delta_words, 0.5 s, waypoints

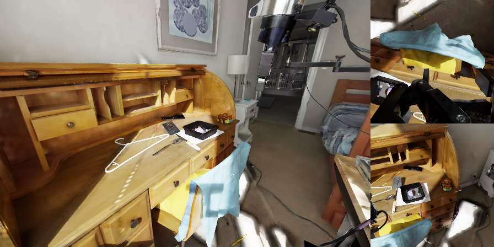R 226 55 465, -3 98 18, -50 14 -86, 64. Camera 404, -1 35 94, 100 2 0

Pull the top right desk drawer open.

R right 37 down 131 away 159 tipaway 3 cw 2 tipleft 10 close 1
